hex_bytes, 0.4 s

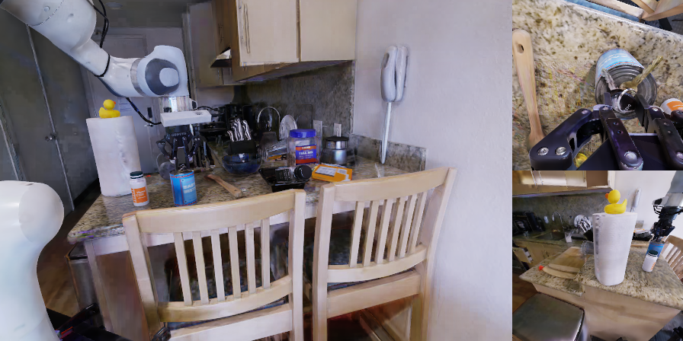R -248 205 833, -3 100 6, -87 0 -49, 32. Camera 330, -1 27 96, 100 6 0

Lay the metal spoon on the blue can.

7F78047EA800800800451
